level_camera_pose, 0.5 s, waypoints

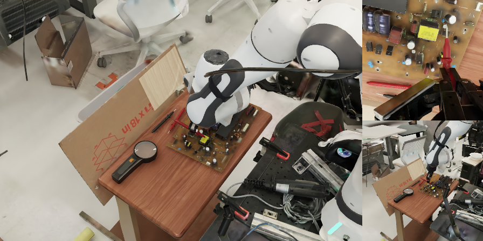R 44 1064 819, -14 99 5, -31 0 -95, 9. Camera 1165, 0 78 63, 100 0 0
R511766455486599505469500405009

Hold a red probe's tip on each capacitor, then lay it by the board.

R493773418527595484450500413000
